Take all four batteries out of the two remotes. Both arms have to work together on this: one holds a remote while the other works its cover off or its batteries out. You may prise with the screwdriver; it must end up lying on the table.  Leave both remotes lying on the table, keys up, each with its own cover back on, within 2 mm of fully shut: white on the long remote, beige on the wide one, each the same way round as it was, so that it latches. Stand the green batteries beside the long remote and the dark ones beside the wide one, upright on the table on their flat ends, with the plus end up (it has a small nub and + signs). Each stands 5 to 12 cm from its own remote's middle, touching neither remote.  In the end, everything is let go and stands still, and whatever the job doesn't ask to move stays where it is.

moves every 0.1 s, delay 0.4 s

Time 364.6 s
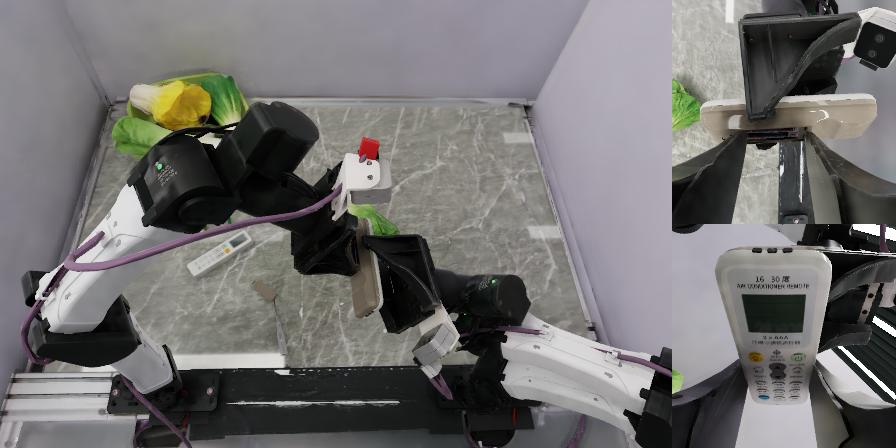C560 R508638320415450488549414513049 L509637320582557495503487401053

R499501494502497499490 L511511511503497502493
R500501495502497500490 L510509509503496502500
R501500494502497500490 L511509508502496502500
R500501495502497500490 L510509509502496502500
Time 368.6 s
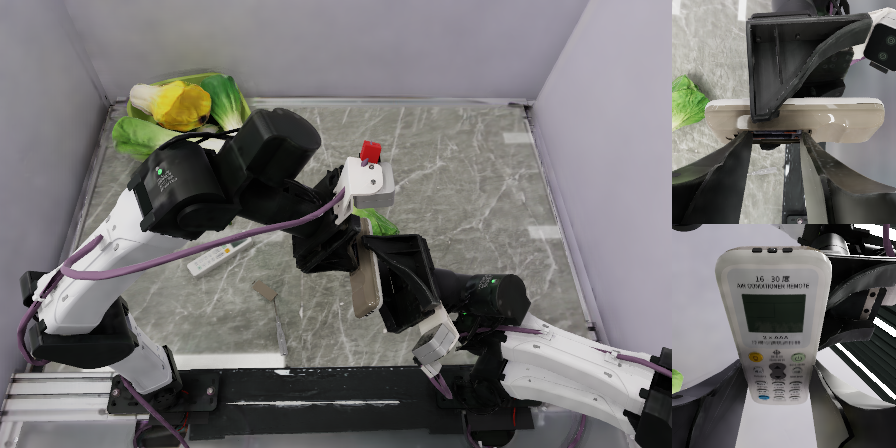C560 R508639320414450487549413512049 L509638321581558501507492401040

R500500494502497500490 L510508510501496501500
R500500494502497500490 L510508510501496501500
R500500494502497500490 L510508510501496501500
R500500494502497500490 L510508510501496501500
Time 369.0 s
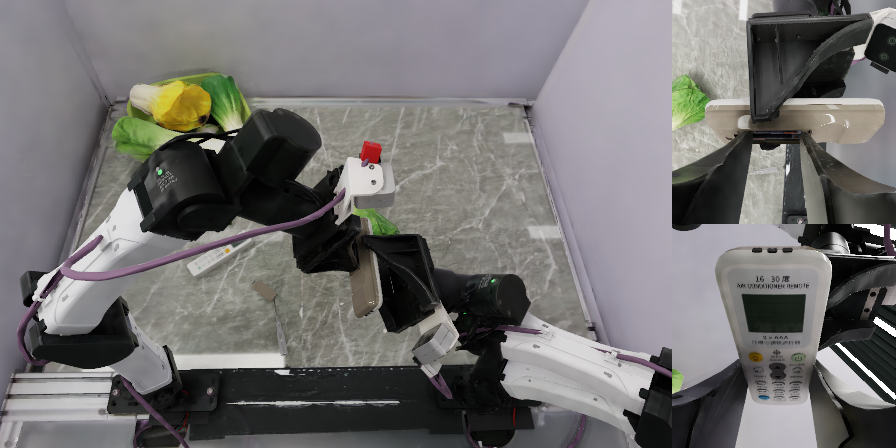C560 R508639320414450487549413512049 L509638322581558502508492401040

R500500494502497500490 L510508510501496502500
R501499494502497500490 L510508510501496501500
R501500494502497500490 L510508510501496501500
R500500494502497500490 L510508510501496501500
R500500494502497500490 L510508510501496501500
R500500494502497500490 L510508510501497501500
R500500494502497500490 L510508510500498501500
R500500494502497500490 L510508511499500501500
R500500494502497500490 L509508511499501501500
R501500494502497500490 L509508511
R501500493502497500490 L509508510
R500500493502497500490 L509508510
R500500493502497500490 L509508509
R500500493502497500490 L509508509
R500500493502497500490 L509508510
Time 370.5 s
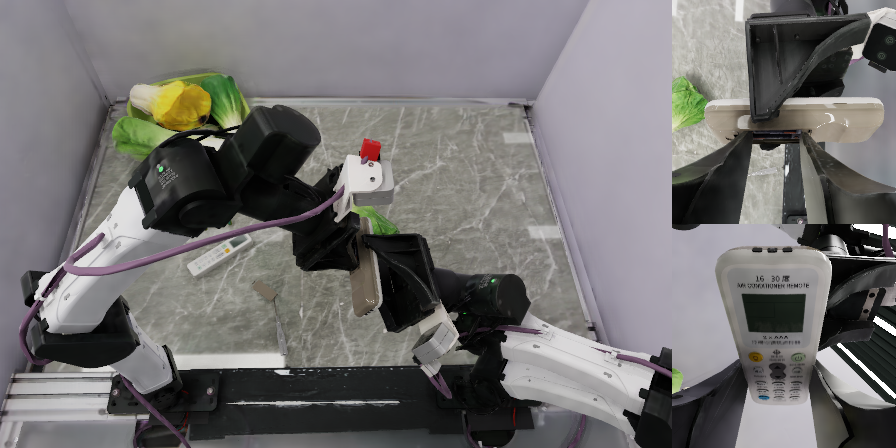C560 R508639320414450488549414512049 L509638322581558499506491401040

R500500493502497500490 L509508510
R500500493502497500490 L509508509
R500500493502497500490 L509508509
R500500493502497500490 L509508510
R500500493502497500490 L509508510
R500500493502497500490 L509508509
R500500493502497500490 L509508509
R500500493502497500490 L509508510499501501500
R500500493502497500490 L508508510498503501500
R500500493502497500490 L508507510497505501500
R499501492502496500490 L508507509496506501500
R499501492503496499490 L507508508497504501500
R499501491503496499490 L507508507498502501500
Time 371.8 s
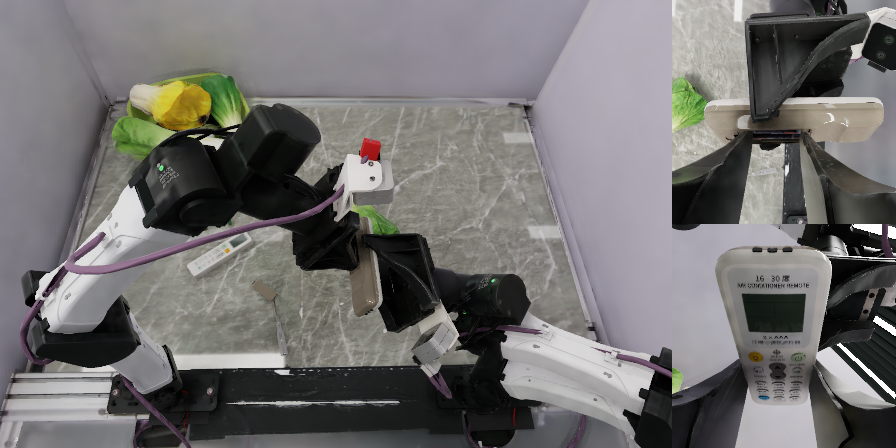C560 R508639320414450488549414512049 L509637322582558498505490401040

R500500490503495499490 L508508507
R499501490503495499490 L507508507
R499501490503495499490 L507508508
R499501490503495499490 L507508508
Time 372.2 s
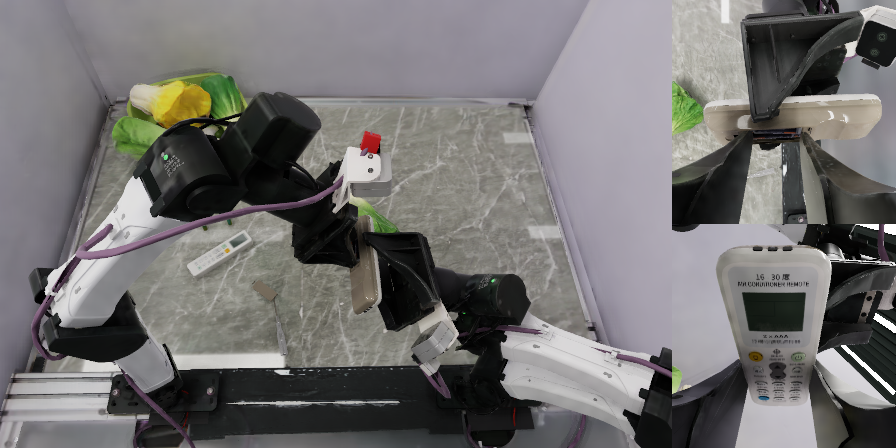C560 R508638321414449489549414513049 L509637323582557492500487401039

R499501490503495499490 L507508508
R499501490503495499490 L507508508
R499501490503495499490 L507508508
R499501490503495499490 L507508508
R499501490503495499490 L507508508
R499501490503495499490 L507508508
R499501490503495499490 L507508508
R499501490503495499490 L510510507
R499501490503495499490 L512511507
R499501490503495499490 L512511507500499502504
R499501490503495499490 L512511506
R499501490503495499490 L513511506501498502500
R499501490503495499490 L513511506502496502500
R499501490503495499490 L512511507502496502500
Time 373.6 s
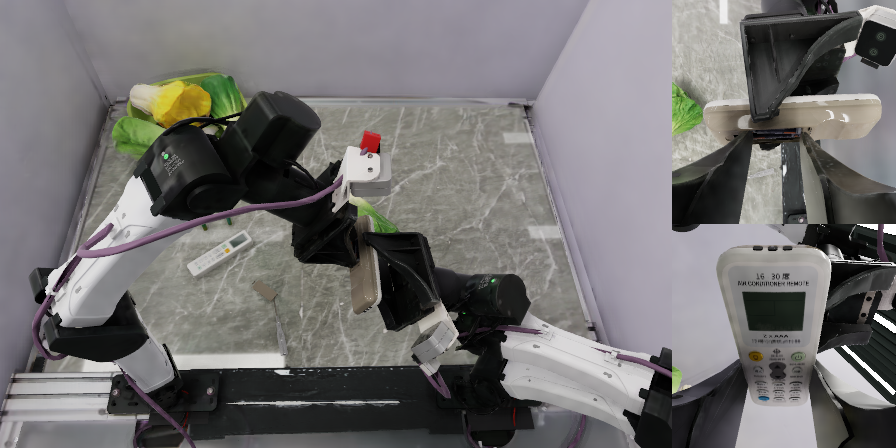C560 R508638321414449489549414513049 L509637323582557491499486401040

R499501490503495499490 L512511508502496502500
R499501490503495499490 L512510508501496502500
R499501490503495499490 L512510507501497502500
R499501490503495499490 L512510508501497502500
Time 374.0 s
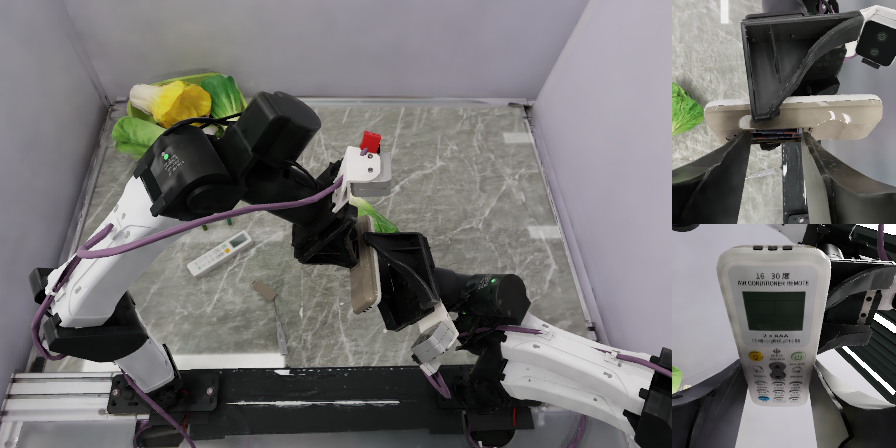C560 R508638321414449489549414513049 L509637323582557492500487401042

R499501490503495499490 L512510507500497502500
R499501490503495499490 L512510507500497502500
R499501490503495499490 L512510507500497502500
R499501490503495499490 L512510507500497501500
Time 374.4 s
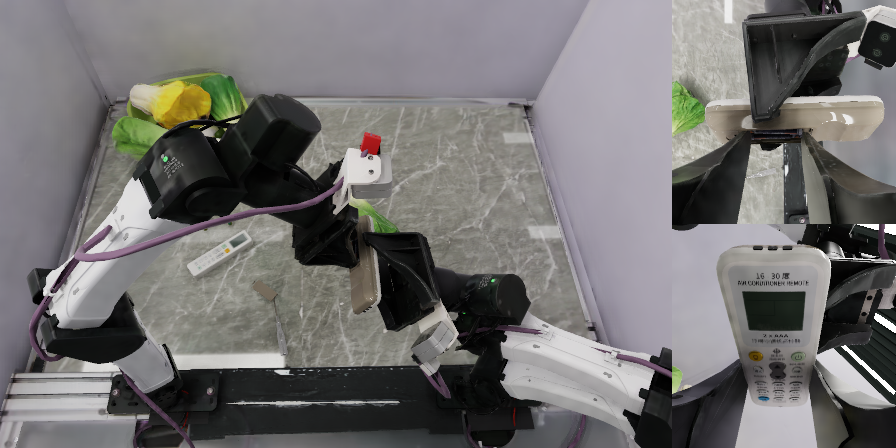C560 R508639321414449489549414513049 L509637323582557494501488401042

R499501490503495499490 L512510507500497501500
R499501490503495499490 L512510507500497502500
R499501490503495499490 L512510507500498502500
R499501490503495499490 L512510507500498502500
R499501490503495499490 L512510507501496502500
R499501490503495499490 L512510507502495502500
R499501490503495499490 L512510508502495502500
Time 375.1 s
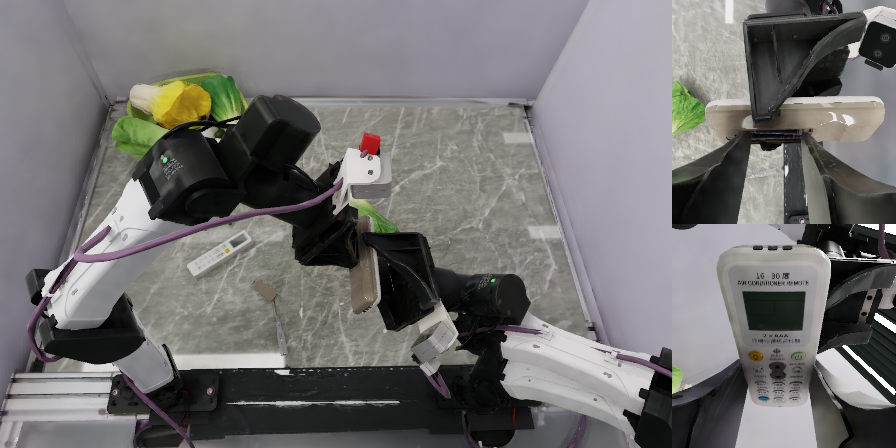C560 R508639321414450489549414513049 L509638323582557494501488401042

R499501490503495499490 L512510508501496502500
R499500491503496500490 L512510508500497502500
R500500491503496500490 L512510508500497502500
R500500491503496500490 L512510508500497501500
R500500491503496500490 L512510508500497502500
R500500491503496500490 L512510508500497502500
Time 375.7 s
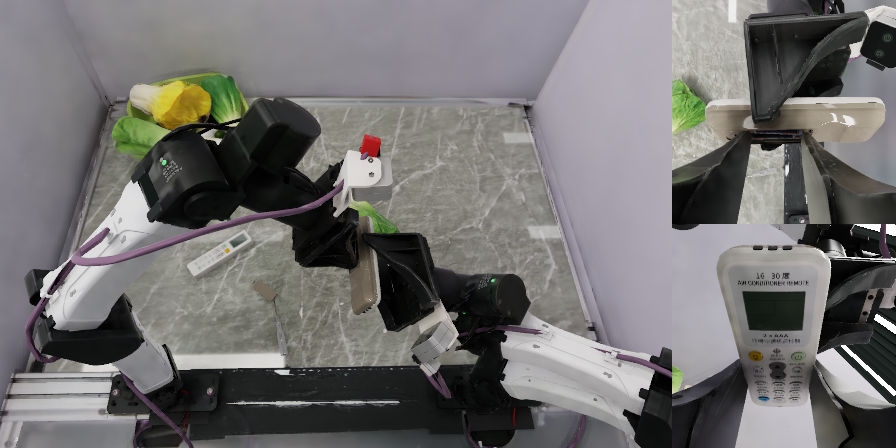C560 R508639321414450489549414513049 L509638323582558496502489401042

R499500491503496500490 L512510508500497502500
R500500491503496500490 L512510508500497502500
R500500491503496500490 L512510508500497502500
R500500491503496500490 L512510508500497502500
R499500491503496500490 L512510508500497502500
R499500491503496500490 L512510508500497502500
R500500491503496500490 L512510508501496502500
R500500491503496500490 L512510508502495502500
R500500491503496500490 L512510508501495502500
R500500491503496500490 L512510508501495502500
R500500492503496500490 L513510509501495502500
R500500492503496500490 L513510509501496501500
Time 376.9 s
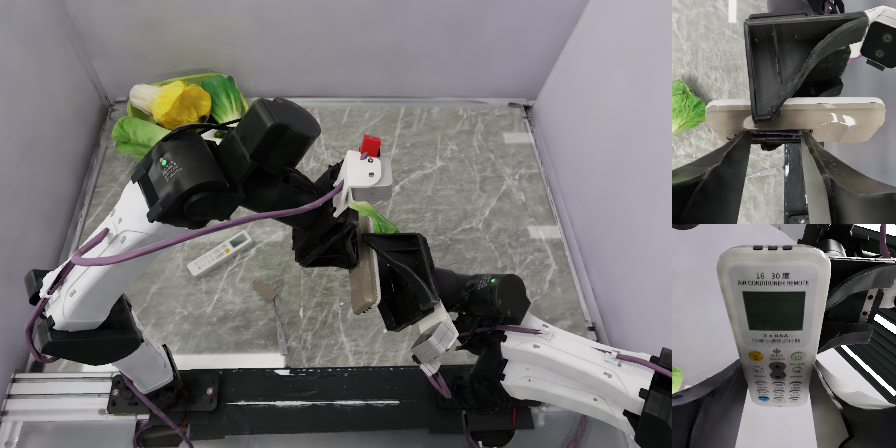C560 R508639321414450489549414513049 L509638323582558496502489401042

R500500492503496500490 L513510508501496501500
R500499492503496500490 L513510508500496501500
R501499491503496500490 L513510509500496502500
R501499492503497500490 L513510509500496502500
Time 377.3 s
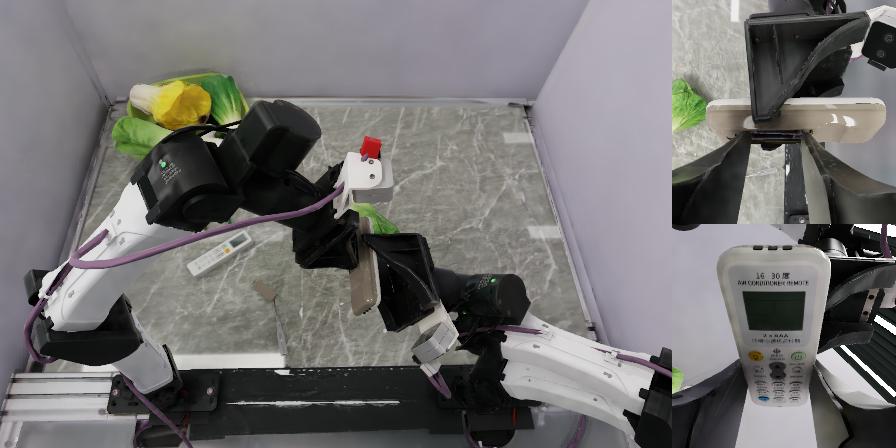C560 R508639320414450488549414513049 L509638322581558497504490401042

R501499492503497500490 L512509509501496502500
R500500492503497500490 L513510509501496502500
R500500492503496500490 L512510509501496502500
R500500492503497500490 L513509509500496502500
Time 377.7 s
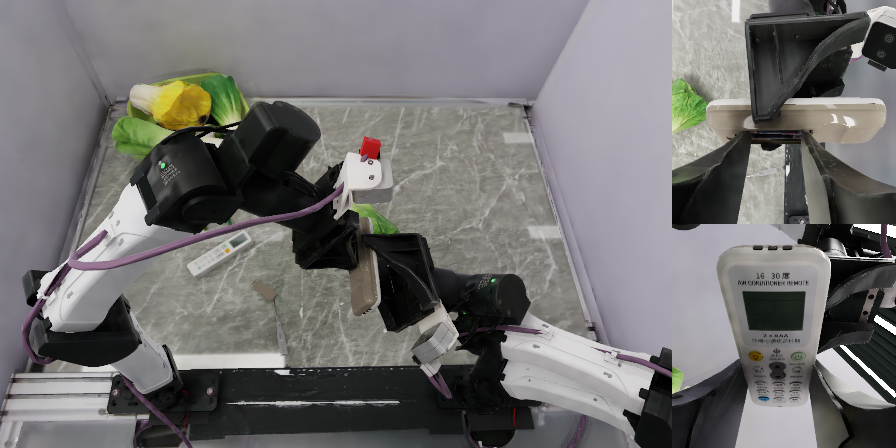C560 R508639320414450488549414513049 L509638322582558498504490401042

R500500492503496500490 L512509509500497502500
R500500492503497500490 L512509509500497502495
R500500492503497500490 L512509509500497502495
R500500492503497500490 L512509509500497501495
R500500492502496500490 L512509509500497501506
R500500492503496500490 L512509509
R500500492503496500490 L512509509
R500500492503496500490 L512509509
R500500492503496500490 L512509509
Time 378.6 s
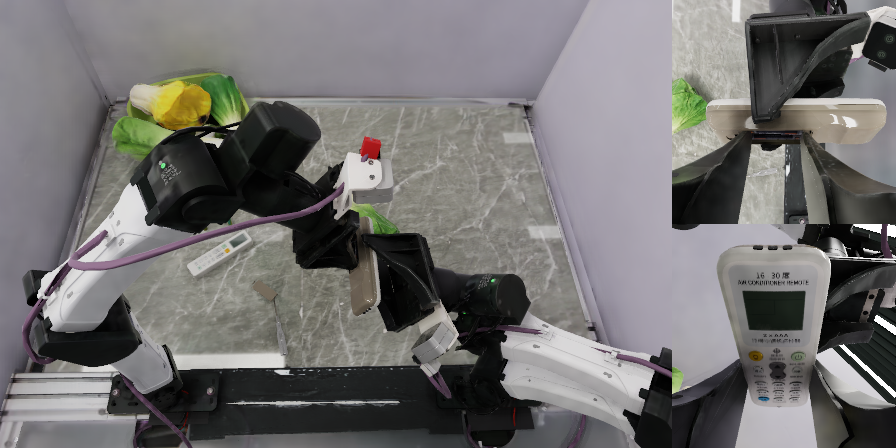C560 R508639320414450488549414513049 L509638322582558498504490401041

R500499491503496500490 L512509509
R500499491503496500490 L512509509
R501499491503496500490 L512509509
R500500492503496500490 L512509509
R500500492503496500490 L512509509
R500500492503496500490 L512509509
R501499491503496500490 L512509509
R501499491503496500490 L512509509
R500500491503496500490 L512509509
R500500492503496500490 L512509509
R500500492503496500490 L512509509
R500500492503496500490 L511509509499500501500
R500499491503496500490 L511508509498501501500
R500499491503496500490 L510508509497503501500
R500499491503496500490 L509508509497504501500
R500500492503496500490 L508507509497505501500
R500500491503496500490 L508507509497505500500
R500500491503496500490 L507507508496506500500
R500500491503496500490 L507507508496507500500
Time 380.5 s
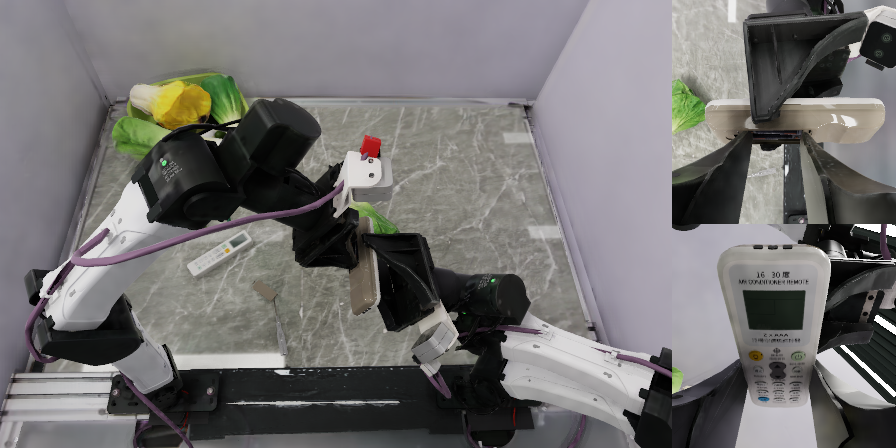C560 R508639320414450488549414513049 L509638322582558495502489401040

R499500491503496500490 L506506508496508500500
R499501491503496500490 L506506508496508501500
R499501490503495499490 L505506507496508500500
R500500489504495499490 L505506507496508500500
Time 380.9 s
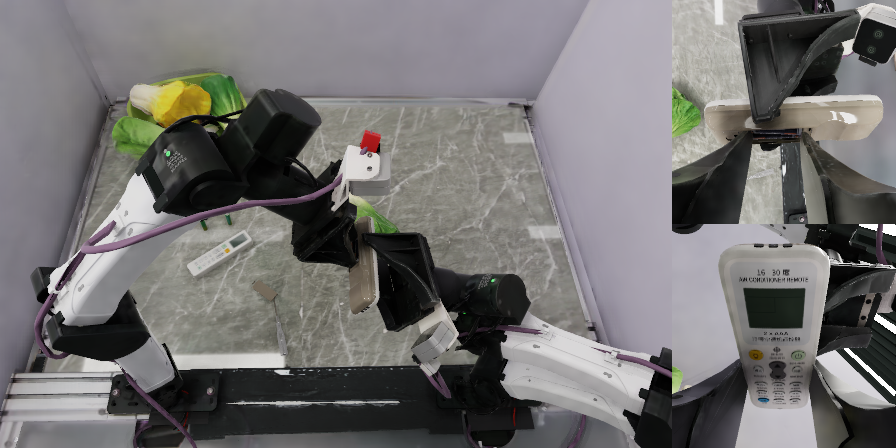C560 R508639321414450489549414513049 L509638323582556488496485401040

R499501489504495499490 L504507507496508500500
R498502490503495499490 L503506507496508500500
R498502490503495499490 L503507507497506501500
R499502490503495499490 L504507506498503501500
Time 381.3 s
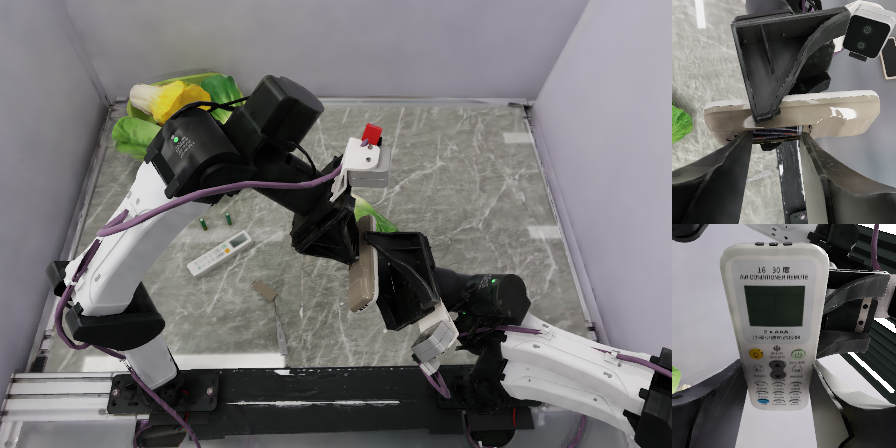C560 R508638321415449490550414512049 L509637323581555479488480403040

R499502490503495499490 L504507506
R499502489503495499490 L504508507
R498502490503495498490 L504508507
R499502490503495499490 L504508508
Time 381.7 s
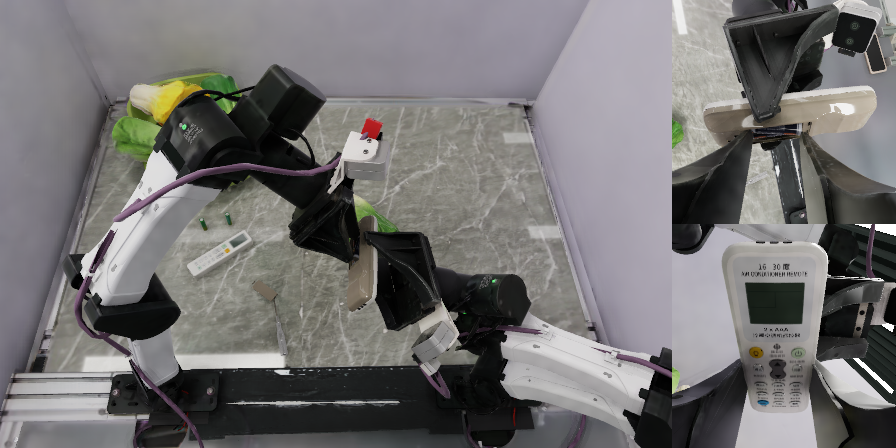C560 R508638321415449490550414512049 L509637323580552470481476405040

R498503491503496498490 L504508508
R498503492502496498490 L504508508
R499502492502496499490 L504508509
R498503492502496499490 L505508509
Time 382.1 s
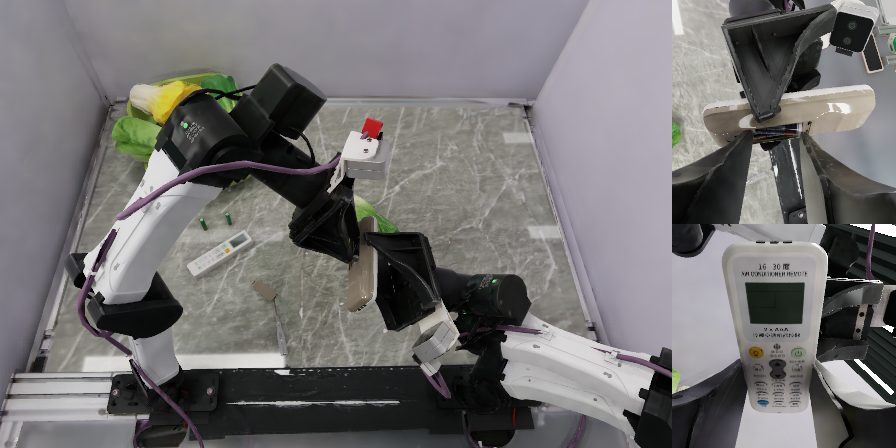C560 R508638321415449489550414512049 L509637323580552469480475405039

R498503492502496499490 L504508509
R498502493502496499490 L505508509
R499502493502497499490 L505508509
R499501493502497499490 L505508509502499502500
R500501493502497499490 L505508510503499502500
R498503494501497499490 L505508510503499502500
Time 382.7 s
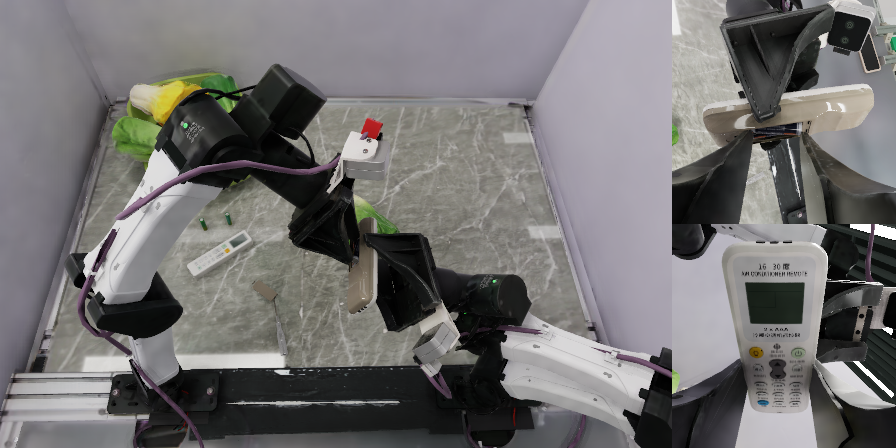C560 R508638320415449488550414512049 L509637323579552468479474406039

R498503494501497499490 L505508510503499502500
R498503494501497499490 L505508510503499501500
R499502494502497499490 L505508510503499501500
R499502494502497499490 L505508510503499501500
R499502494502497499490 L505508510503499501500
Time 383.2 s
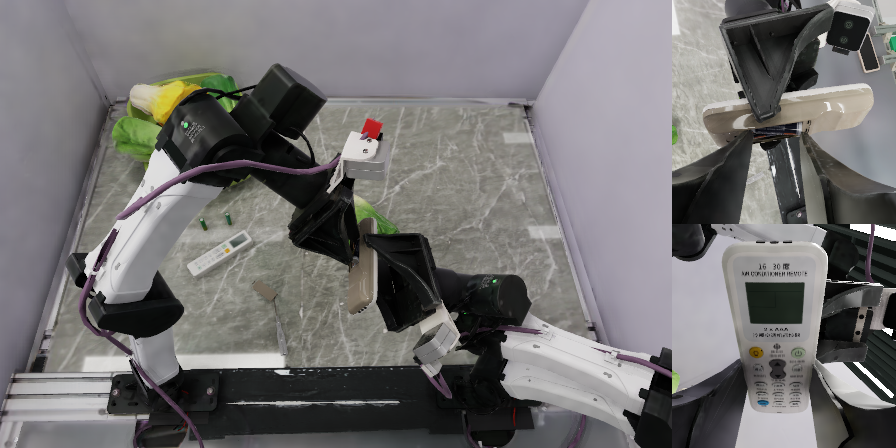C560 R508638320415449488550414512049 L509637323579552468479474406039

R499502494501497499490 L505508510503499501500
R499502494501497499490 L500502500503499501514
R499502494501497499490 L496496490503499501508
R498503494501497499490 L491494490506492502506
R498503495501497499490 L486492495510485503500
R498503498 L482491499506477504500
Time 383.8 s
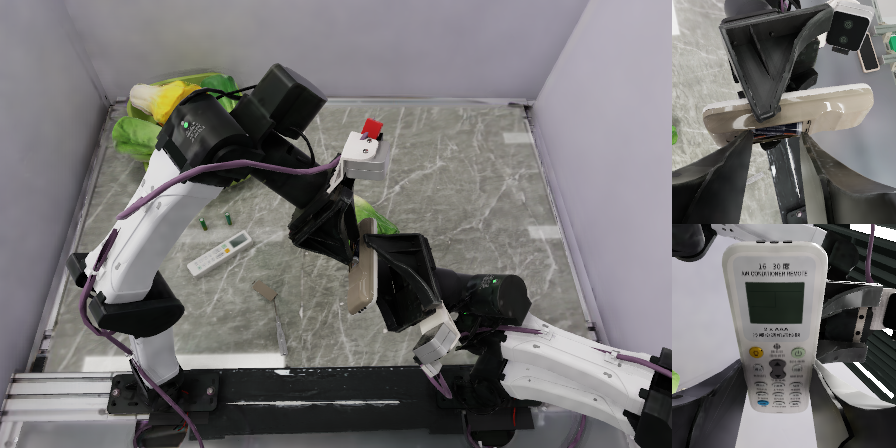C560 R508638320415449487550414512049 L509637322579552468479474406041

R500501502 L480488502500472503500
R502499508498503501490 L483492500483473503472
R503499513497504502490 L485496493469476503472
R503499513497503502490 L488498488460480501480
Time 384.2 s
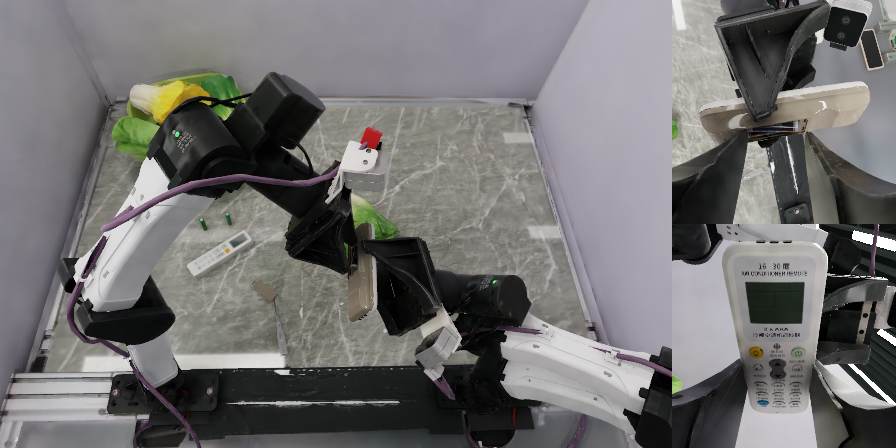C560 R508639317415451481548413512049 L508636320579555474483478404047

R502500511498502502490 L489498486455482500500
R501501509499501501490 L489494481453484498500
R501502506500499500490 L489489477452486495500
R502502505501498500490 L489486475452486494500
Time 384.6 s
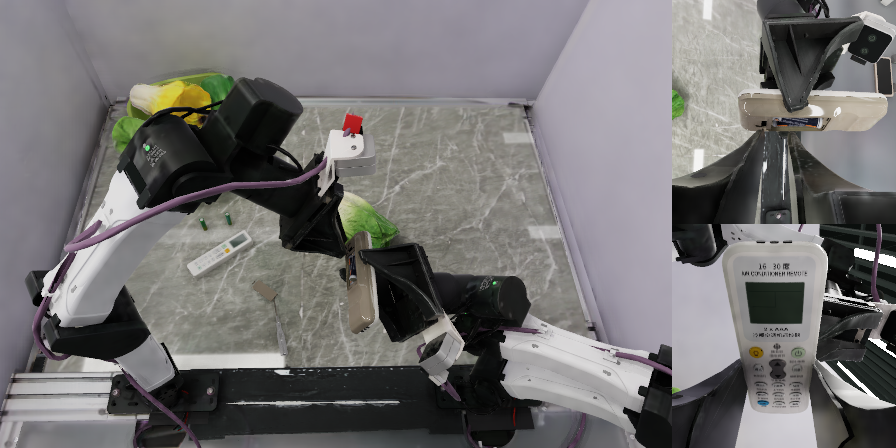C560 R508638314416451476547413512049 L505635323583555489507471405020

R502502504 L489485475452487494500
R502500502501498501490 L490483476453487494500
R502500501501497501490 L491483478452487494500
R501501503 L492485480454488495500
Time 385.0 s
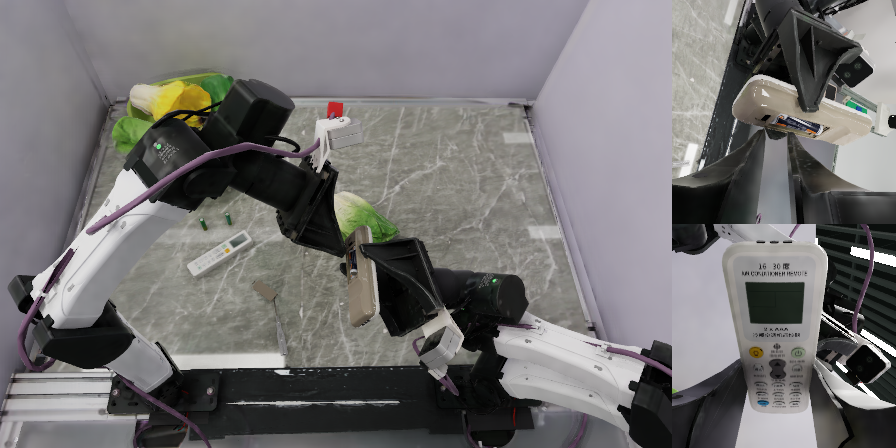C560 R507638316416451476548413513049 L505639324586550485524437426020

R501501504 L492485481456489495500
R502500503 L493484483461491495500
R503499503 L494485485465492496500
R502500505 L501490487473495497500
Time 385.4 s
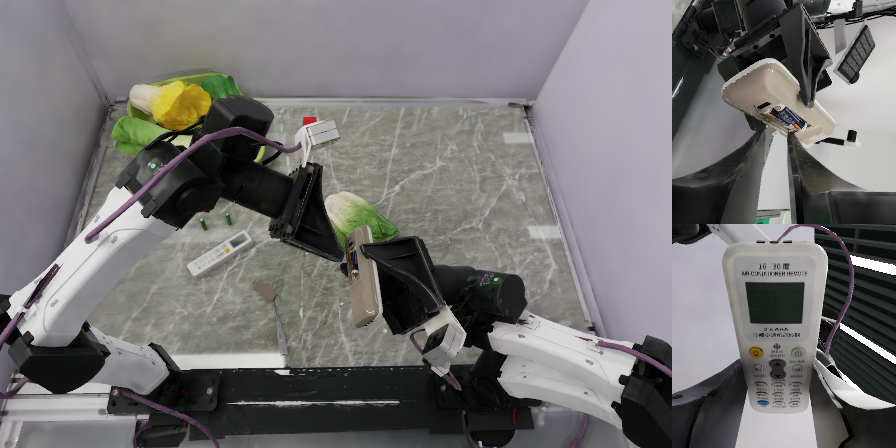C560 R508638316418450472548413513049 L503639321591538482530412462020

R501500505 L507496488479497498500
R500501504 L506498489486499499500
R500501502 L502498489490500500500
R500501502 L498496489493500501500
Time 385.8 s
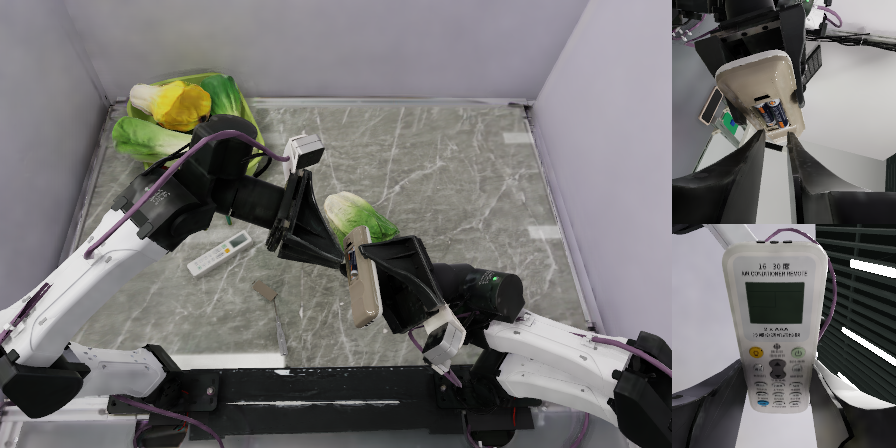C560 R508639316418451471548413513049 L504638319594528482528404495020

R500501502 L496498490494500501500
R499502503 L495500489494501502500
R499502503 L495500489494501502500
R499502503 L494501489495501502500
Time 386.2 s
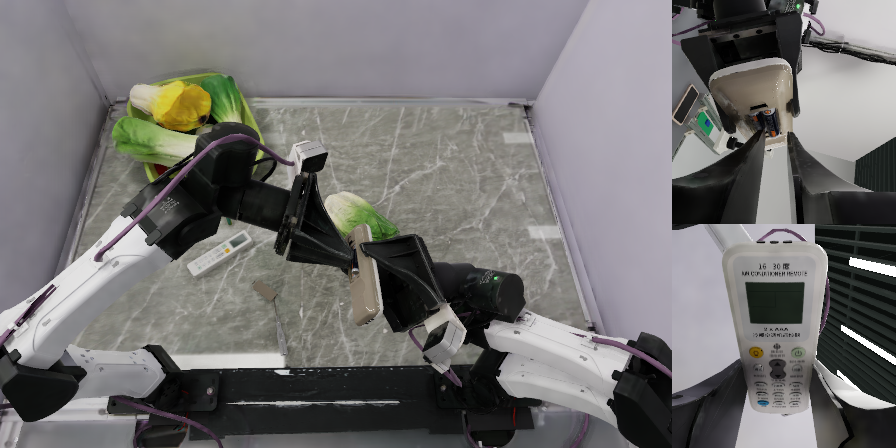C560 R508638316418450471548413513049 L506637320596523483524403506020

R499502503 L495501491496501502500
R499502503 L496502494497501502500
R499502502 L498503498498501502500
R499501502 L500504500498501502500
